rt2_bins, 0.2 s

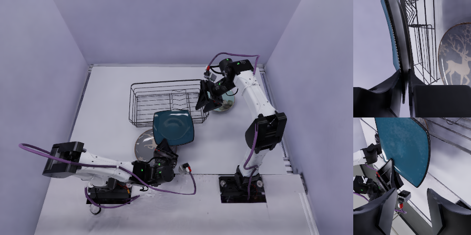R 280 -114 242, -7 68 -73, 14 -71 -69, 45. L 154 45 151, 87 -40 -29, -28 10 -96, 7. Camera -177 -7 962, 49 0 -87, 0 -100 0

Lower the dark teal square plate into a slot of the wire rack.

0 129 130 129 132 131 130 127 129 126 131 114 131 129 255
